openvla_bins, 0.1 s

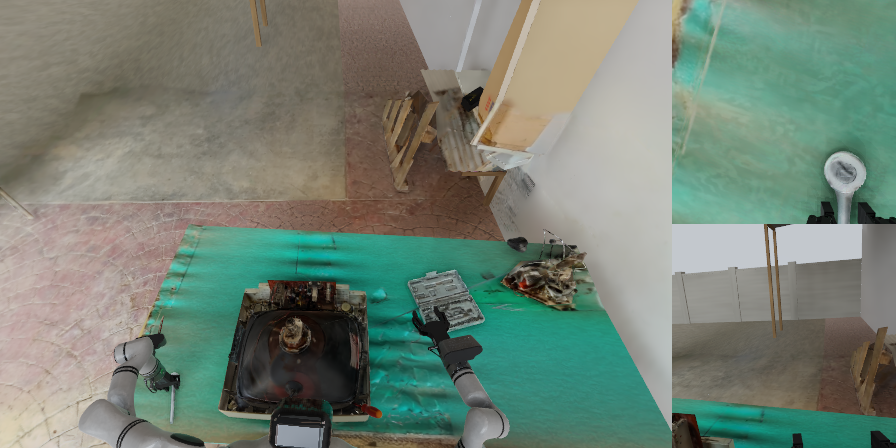R 272 270 1026, -22 -53 82, 98 -13 18, 62. L -577 571 1197, -1 66 75, 97 -17 17, 26. Camera 1310, 2 -65 -76

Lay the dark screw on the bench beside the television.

128 128 128 128 128 128 255 130 122 120 128 128 128 106
